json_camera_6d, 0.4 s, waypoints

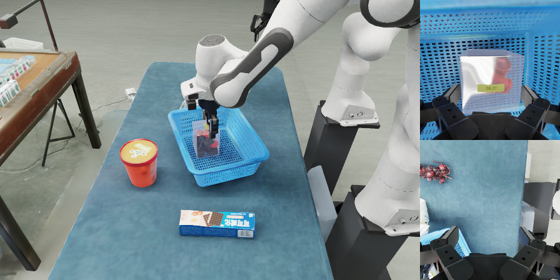R 217 -358 1139, -2 77 63, 100 5 -3, 85. L -4 -44 1071, -3 68 74, -23 -72 65, 85. Camera 765, 1 -77 -64
{"right": {"position": [0.217, -0.358, 1.139], "rotation": [0.053, -0.633, 0.773, 0.998, 0.047, -0.031], "gripper": 0.085}, "left": {"position": [-0.004, -0.044, 1.071], "rotation": [-0.972, 0.154, -0.178, -0.233, -0.719, 0.654], "gripper": 0.085}}

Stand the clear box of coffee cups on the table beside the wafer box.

{"right": {"position": [0.217, -0.358, 1.139], "rotation": [0.053, -0.633, 0.773, 0.998, 0.046, -0.031], "gripper": 0.085}, "left": {"position": [-0.016, -0.034, 1.081], "rotation": [-0.972, 0.146, -0.181, -0.233, -0.634, 0.738], "gripper": 0.085}}
